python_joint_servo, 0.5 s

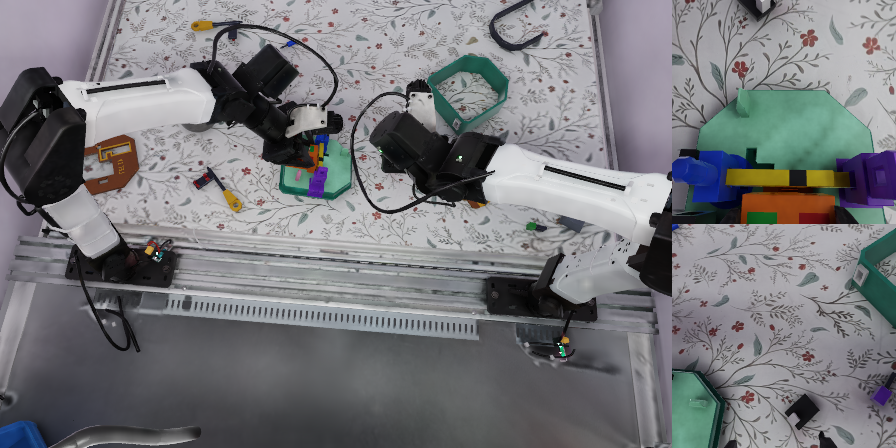R joints 63 87 60 -31 32 51, 241 -111 145, 68 16 -71, 11 -99 -12, 39. L joints -45 102 68 -31 25 34, 232 59 88, -3 -56 -83, -100 -5 8, 44. Camera -154 -21 854, 31 2 -95, 8 -100 1
right.servo_j([1.107, 1.521, 1.044, -0.542, 0.565, 0.886])
right.gripper.move(0.039)
left.servo_j([-0.791, 1.784, 1.190, -0.549, 0.434, 0.588])
left.gripper.move(0.044)

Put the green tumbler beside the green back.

right.servo_j([0.903, 1.427, 0.973, -0.698, 0.452, 1.024])
right.gripper.move(0.040)
left.servo_j([-0.960, 1.816, 1.290, -0.449, 0.158, 0.207])
left.gripper.move(0.028)
